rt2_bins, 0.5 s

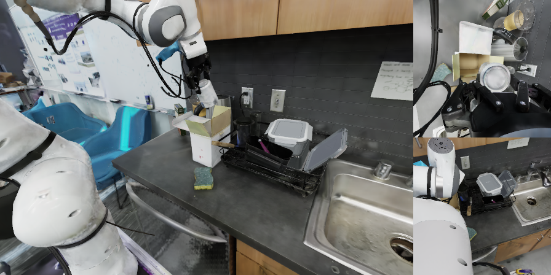R 540 40 347, 44 14 -89, 89 1 45, 72. Camera -64 -407 504, 71 53 -45, 57 -82 -7

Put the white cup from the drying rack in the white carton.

0 137 132 96 130 149 118 165
